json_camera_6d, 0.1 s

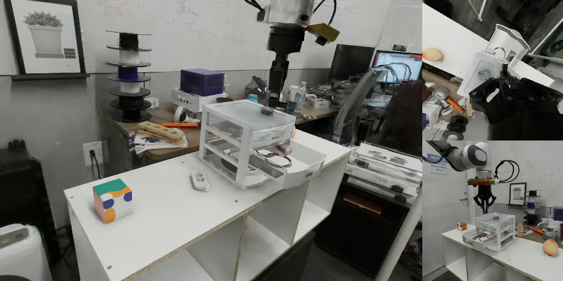R 153 -95 606, -7 92 39, -36 34 -87, 14. Camera 365, 9 -91 -40
{"arm": {"position": [0.153, -0.095, 0.606], "rotation": [0.932, 0.204, -0.301, -0.356, 0.343, -0.869], "gripper": 0.014}}

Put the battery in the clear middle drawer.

{"arm": {"position": [0.160, -0.094, 0.602], "rotation": [0.917, 0.222, -0.331, -0.391, 0.339, -0.856], "gripper": 0.000}}
